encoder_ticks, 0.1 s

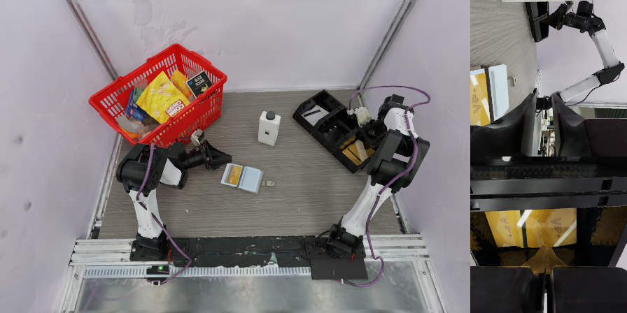R joints -26 117 93 -54 -10 -61, 380 -493 63, 27 7 -96, 57 -82 9, 0. L joints -14 114 32 75 55 -83, 316 63 106, 36 -93 -6, 0 -7 100, 19. Camera -171 10 952, 50 2 -86, -1 -100 -3
1747,3382,3105,1438,1929,1357,0,1891,3344,2418,2900,2669,1107,19

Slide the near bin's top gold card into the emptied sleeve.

1756,3398,3083,1516,1951,1366,0,1891,3344,2418,2900,2669,1107,20
